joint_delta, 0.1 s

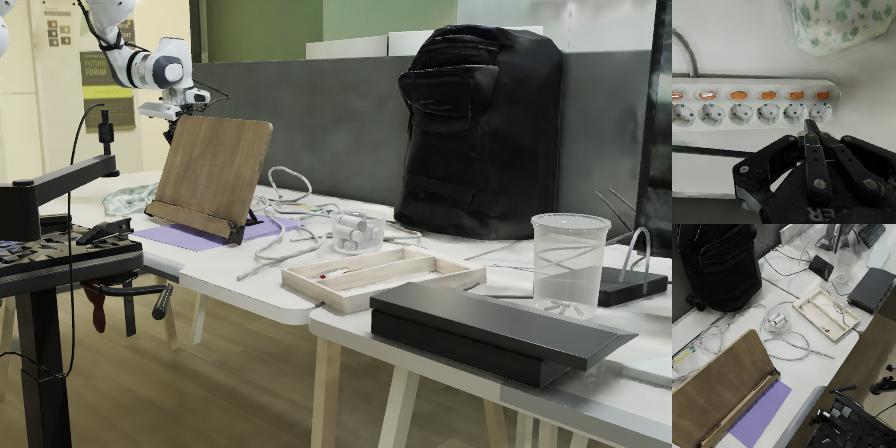R joints 18 44 4 -92 3 146 7, 678 278 110, 12 12 -99, -19 98 9, 0. Camera -435 -1421 337, 70 68 -21, 70 -72 0

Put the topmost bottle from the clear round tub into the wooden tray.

R518461478443486517528501
